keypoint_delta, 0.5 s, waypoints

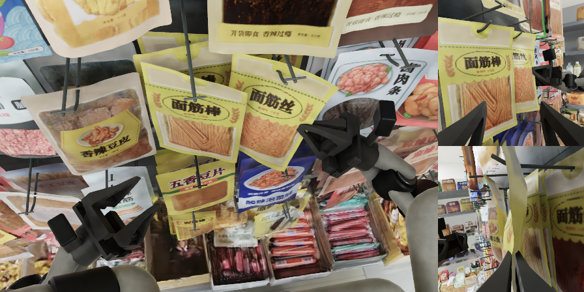R 140 540 336, -90 -38 22, 17 15 97, 3. L -118 551 218, 75 -35 55, 61 8 -79, 51. Camera 1689, 0 87 48, 100 0 0

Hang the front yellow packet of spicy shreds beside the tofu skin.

R521471490491524487485530477 L500502503503504494514506492
